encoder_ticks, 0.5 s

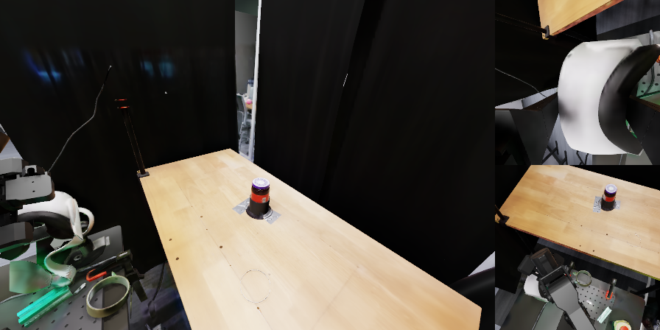R joints 59 45 44 -52 -14 65, 79 211 200, 11 62 -78, 0 -78 -62, 70. Camera 332 -320 501, 48 74 -47, 85 -53 3
2715,2561,2550,1457,1893,2789,70

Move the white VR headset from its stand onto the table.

2712,2583,2643,1395,1890,2787,58
